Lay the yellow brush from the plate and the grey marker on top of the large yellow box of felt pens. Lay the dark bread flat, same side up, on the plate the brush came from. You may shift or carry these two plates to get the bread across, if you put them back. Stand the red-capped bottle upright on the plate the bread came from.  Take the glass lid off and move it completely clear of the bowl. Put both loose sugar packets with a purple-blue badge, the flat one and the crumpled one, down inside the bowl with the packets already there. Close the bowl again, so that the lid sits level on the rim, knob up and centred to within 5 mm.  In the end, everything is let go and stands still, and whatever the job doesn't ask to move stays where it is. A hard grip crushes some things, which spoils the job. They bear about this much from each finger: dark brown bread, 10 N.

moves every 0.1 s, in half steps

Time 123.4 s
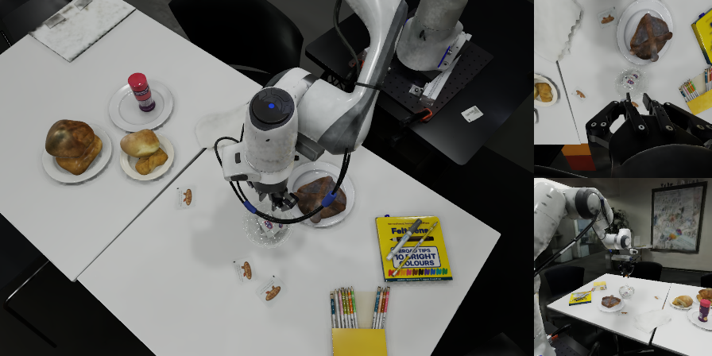C563 R503722349500600500576500435034e571607436

R500504498
R500504498
R500504498
hold
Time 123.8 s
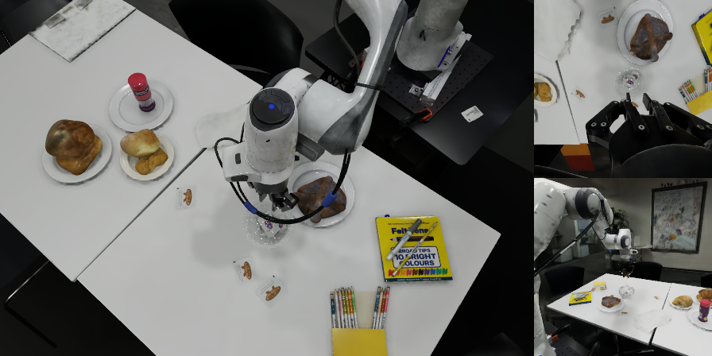C563 R504722349500600500576500435034e570607436

hold
hold
hold
hold
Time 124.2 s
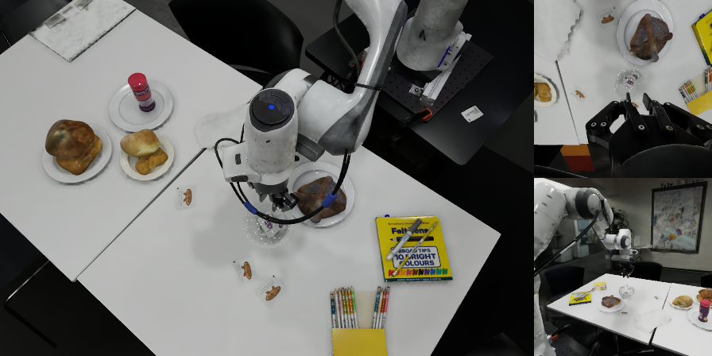C563 R504722349500600500576500435034e570608435

hold
hold
hold
hold
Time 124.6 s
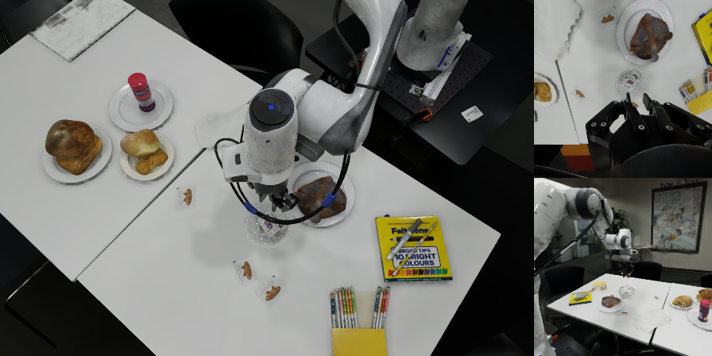C563 R504722349500600500576500435034e570608435

hold
hold
hold
hold
